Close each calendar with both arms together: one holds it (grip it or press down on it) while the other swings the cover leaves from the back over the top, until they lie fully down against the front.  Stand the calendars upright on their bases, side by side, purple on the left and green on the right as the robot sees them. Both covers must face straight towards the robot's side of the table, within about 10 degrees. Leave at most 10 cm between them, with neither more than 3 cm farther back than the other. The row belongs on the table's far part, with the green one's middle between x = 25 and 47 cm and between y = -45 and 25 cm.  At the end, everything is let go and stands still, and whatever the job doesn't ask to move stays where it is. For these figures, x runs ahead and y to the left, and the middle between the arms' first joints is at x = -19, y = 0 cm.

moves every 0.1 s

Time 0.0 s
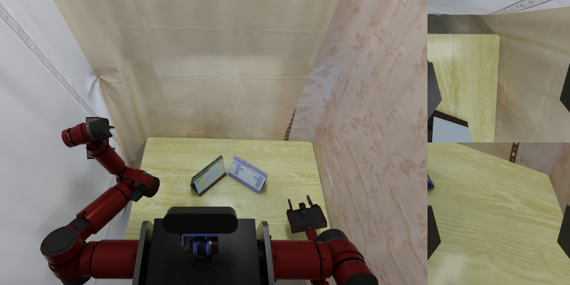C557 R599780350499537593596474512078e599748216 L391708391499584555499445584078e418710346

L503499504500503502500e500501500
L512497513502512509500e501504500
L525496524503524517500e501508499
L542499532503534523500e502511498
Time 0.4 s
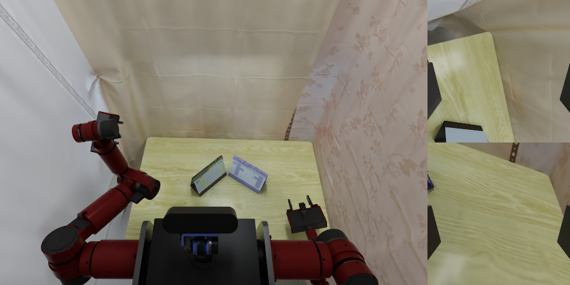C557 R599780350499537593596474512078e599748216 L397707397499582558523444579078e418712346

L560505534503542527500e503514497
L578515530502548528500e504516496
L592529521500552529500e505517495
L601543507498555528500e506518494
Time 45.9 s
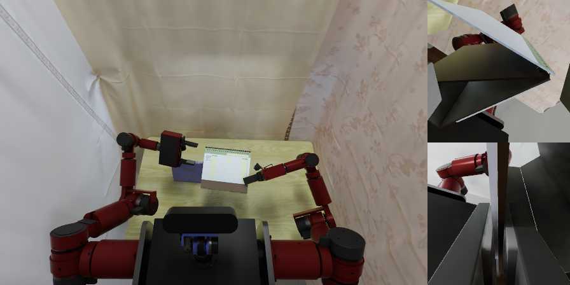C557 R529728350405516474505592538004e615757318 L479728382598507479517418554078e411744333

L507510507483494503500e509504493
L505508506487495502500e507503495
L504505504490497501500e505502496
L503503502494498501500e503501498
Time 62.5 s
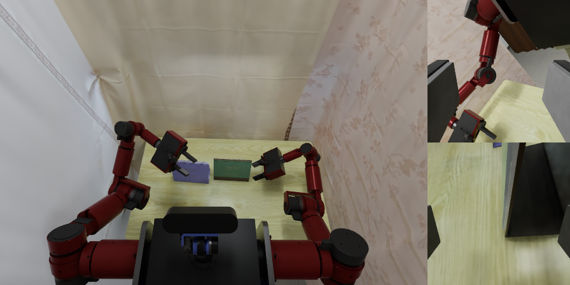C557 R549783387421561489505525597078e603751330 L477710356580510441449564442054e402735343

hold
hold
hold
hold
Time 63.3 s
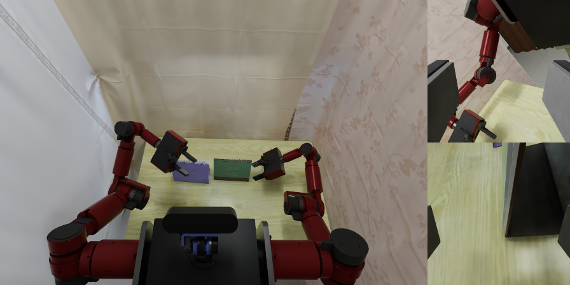C557 R549783387421561489505525597078e603751330 L477710356580510441449564442054e402735343

done
